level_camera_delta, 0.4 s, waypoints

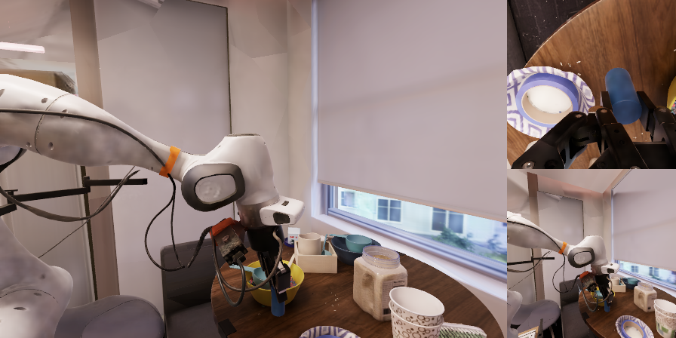R 48 317 506, 19 98 8, -32 -2 95, 30. Camera 437, 0 10 100, 100 2 0

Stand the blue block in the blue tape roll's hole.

R565502462499511500471
